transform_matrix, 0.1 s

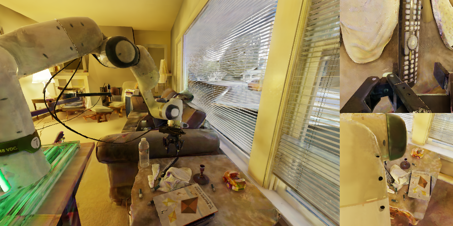R 573 278 94, -10 -16 -98, -78 63 -3, 56. Camera 346 -469 579, 26 93 -27, 96 -26 2
matrix: -0.618 -0.779 -0.100 0.573 -0.762 0.626 -0.165 0.278 0.191 -0.026 -0.981 0.094; gripper: 0.056

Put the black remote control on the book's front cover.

matrix: -0.596 -0.792 -0.131 0.579 -0.775 0.611 -0.161 0.278 0.208 0.006 -0.978 0.090
